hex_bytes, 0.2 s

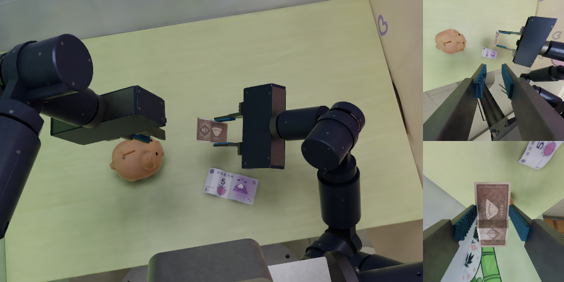R 19 1007 310, -67 72 15, -3 18 -98, 48. L -103 823 247, 45 89 3, 89 -45 6, 24. Camera 1178, 0 96 28, 100 0 0

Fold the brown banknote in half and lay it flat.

5829218677246AD8B7872800800800800800800BC5
